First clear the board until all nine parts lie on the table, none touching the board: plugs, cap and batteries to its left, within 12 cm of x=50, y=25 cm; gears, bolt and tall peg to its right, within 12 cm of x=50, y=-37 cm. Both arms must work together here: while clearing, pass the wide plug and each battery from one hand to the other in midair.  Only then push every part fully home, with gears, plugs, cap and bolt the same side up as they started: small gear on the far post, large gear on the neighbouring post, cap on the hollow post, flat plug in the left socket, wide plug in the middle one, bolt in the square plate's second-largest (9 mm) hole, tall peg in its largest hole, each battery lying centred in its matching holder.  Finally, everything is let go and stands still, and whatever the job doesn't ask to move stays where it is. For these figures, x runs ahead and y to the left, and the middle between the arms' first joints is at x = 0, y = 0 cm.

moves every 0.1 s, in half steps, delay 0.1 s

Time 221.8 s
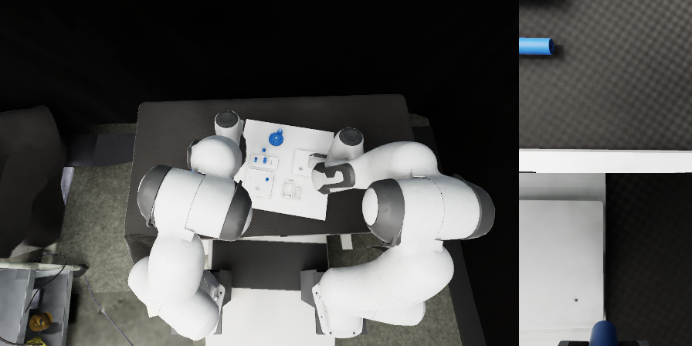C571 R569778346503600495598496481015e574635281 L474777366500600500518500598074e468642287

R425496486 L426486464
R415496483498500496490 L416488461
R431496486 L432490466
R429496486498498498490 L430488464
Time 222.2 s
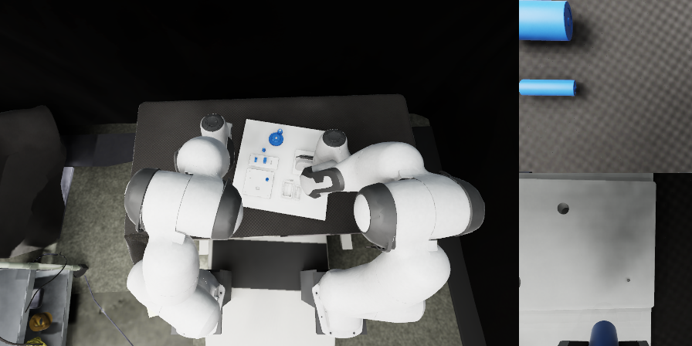C571 R558777344504600494598494481015e570635280 L464777362500600499519501598076e464640286

R425496488498498498490 L428488462
R415496487496500496490 L420488459
R430496492 L434490466
R426496494 L436490466
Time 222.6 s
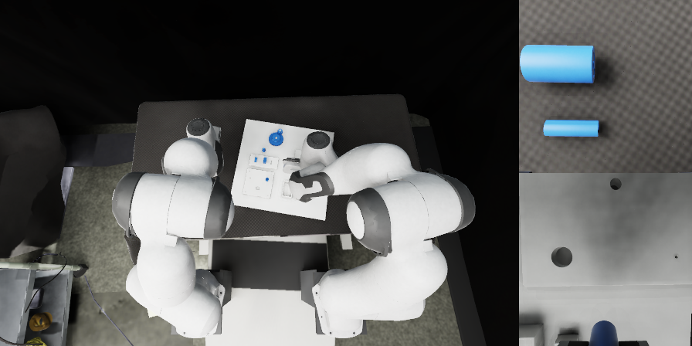C571 R546777342506600492598493481015e566635280 L453776359500600499519501598076e460638285

R422496495 L440490468
R412498495498500498490 L434490466
R428498498 L448490471
R424500498 L457490475
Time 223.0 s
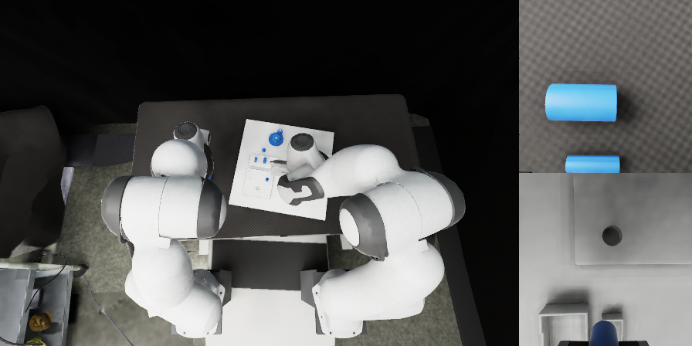C571 R535776339507599491598492481015e562635279 L444776355500600499519501598076e456637284

R418504499496500498490 L467490478
R408506497 L469490480
R422510499 L475492483
R418512499 L483492485
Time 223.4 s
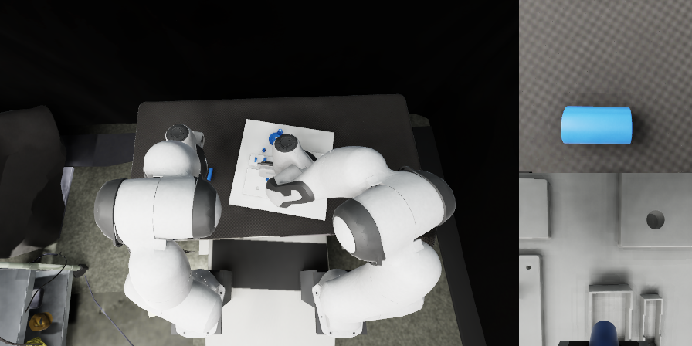C571 R525775338509599491598490481015e559635279 L439776354500600499519501598076e454636283

R414514499494500500490 L489492487
R404516498494500500490 L495494490
R420516501 L495494490
R418520499 L495494490
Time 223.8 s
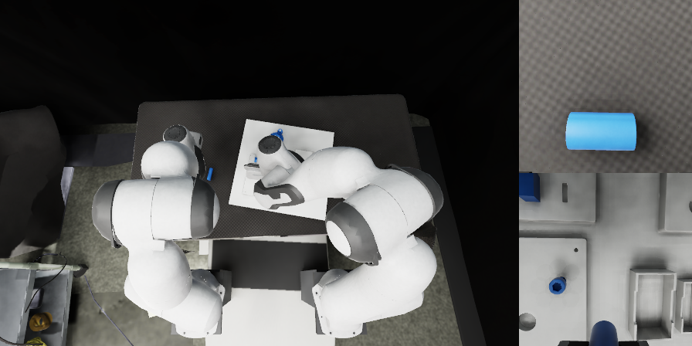C571 R513774336510599490598489482015e555636280 L438775353500600499519501598076e453636283

R422524499494502500490 L494494492
R428524500 L496494494
R440536503 L498496496
R456546505
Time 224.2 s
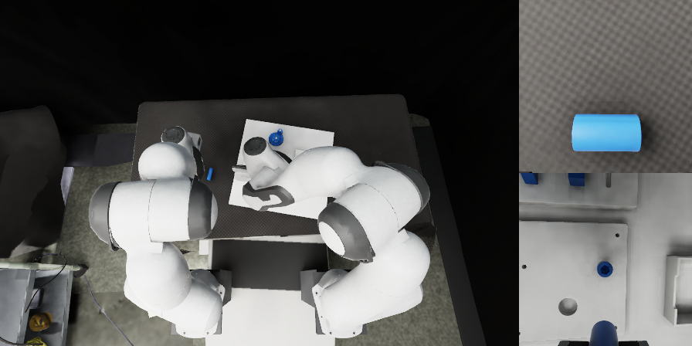C571 R504775335510599489598488482015e552638282 L437775352501600499520500598076e452635282

R468552506
R475552509
R481542513 L502502502
R483538513 L502502502
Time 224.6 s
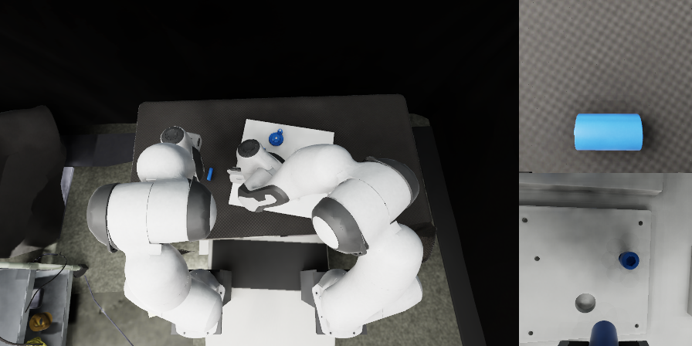C571 R500779333511599487597487482015e550641285 L437774352501600499520500598076e452635281

R487536515e477524523 L502502502
R487538513 L502502502
R487534513 L502502502
R487534511 L502502502
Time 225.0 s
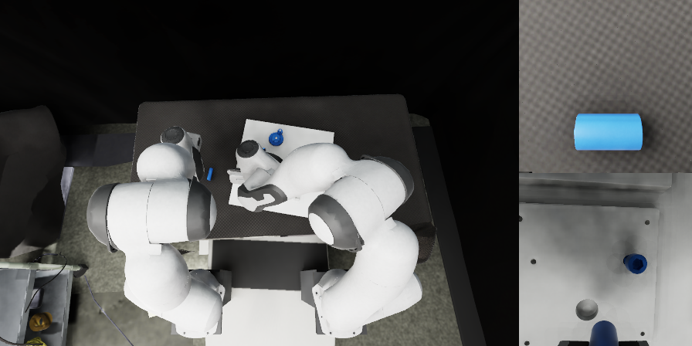C571 R500782334512598486597486482015e548642287 L437774352501600499520500598076e452635281

R487534513
R489532513
R489528513
R487524511
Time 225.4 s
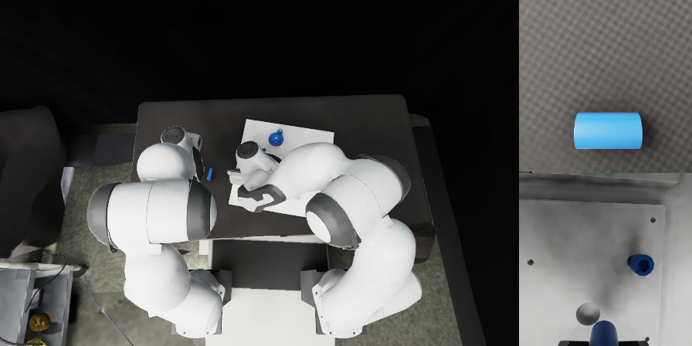C571 R500783334511598486597486482015e547643288 L438774352501600499521500598076e452635281

R487522511
R487520511
R489518509
R494514508
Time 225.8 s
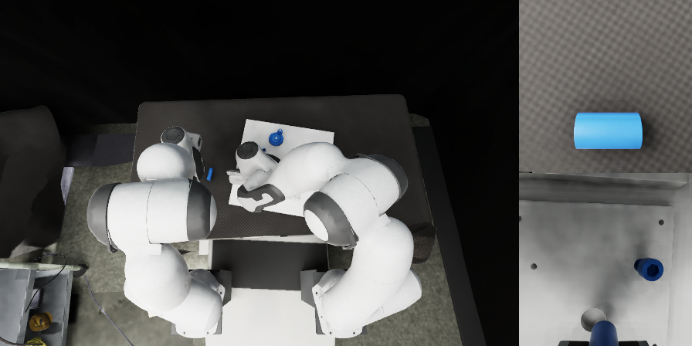C571 R499785334510599487597487482015e547644289 L438774352501600499521500598076e452635281

R498508506
hold
hold
R502496500
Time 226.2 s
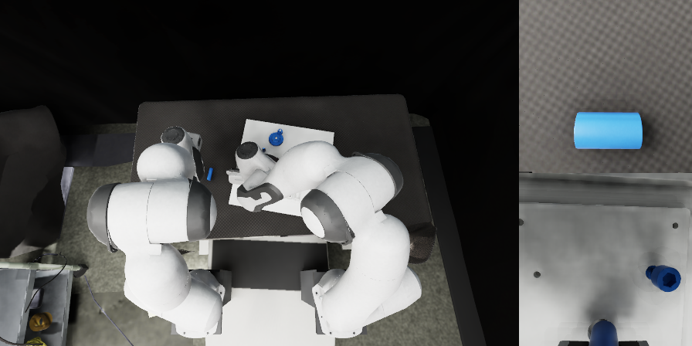C571 R498787335510599487597488481015e546646290 L438774352501600499520500598076e452635281

R502496498
R502496498
R502496498
R502496498
R502496498
R502496498
R502496498
R502496498
R502496498
R502496498
R502496498
R502496498
R502496496
R502498496
R502498496
R502500496
hold
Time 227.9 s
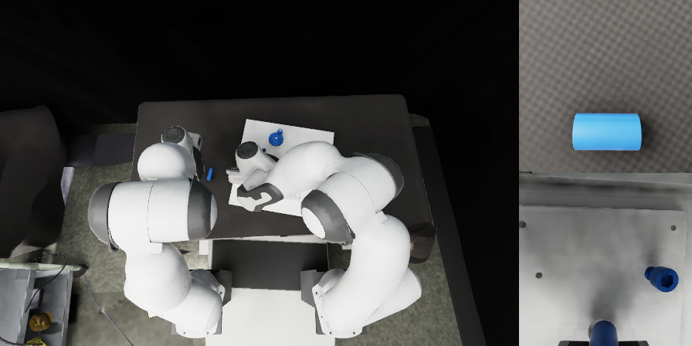C571 R498786336510599487598488481015e546646290 L437775352501600499520501598077e452635282

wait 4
R498502498
R498504496
R498506496
R498508498
R496510498
